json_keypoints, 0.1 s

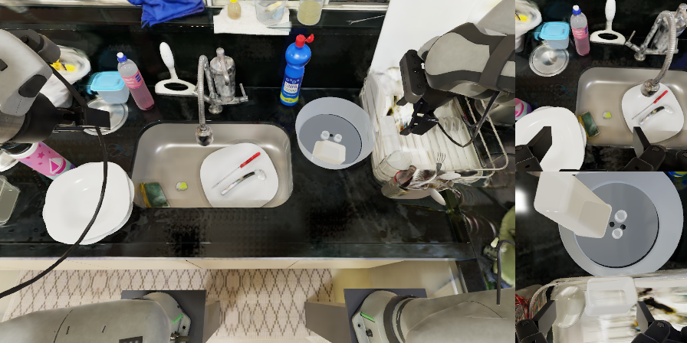R 492 -351 368, 7 13 -99, 99 -10 6, 88. L 352 363 536, 48 -2 -88, 3 -100 4, 88. Camera 67 56 953, 42 -3 -91, -1 -100 2
{"right": {"points": [483.0, -365.6, 486.5, 438.5, -345.0, 364.4, 545.5, -356.2, 371.1]}, "left": {"points": [294.5, 365.4, 641.2, 353.9, 309.0, 538.1, 350.7, 417.0, 533.9]}}

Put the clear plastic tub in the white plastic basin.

{"right": {"points": [515.4, -412.7, 486.7, 460.9, -387.3, 369.7, 568.7, -392.0, 368.1]}}
